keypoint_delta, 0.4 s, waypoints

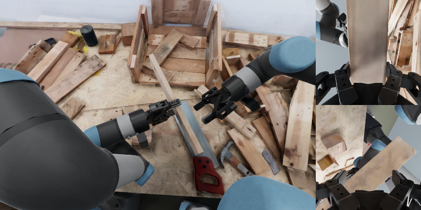R 138 518 213, -77 45 -46, 8 -64 -76, 85. L 60 523 239, 92 0 39, 0 100 0, 60. Camera 817, 0 90 43, 100 0 0

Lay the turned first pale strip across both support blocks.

R468547562474445448459373571 L500500500500460500500540500
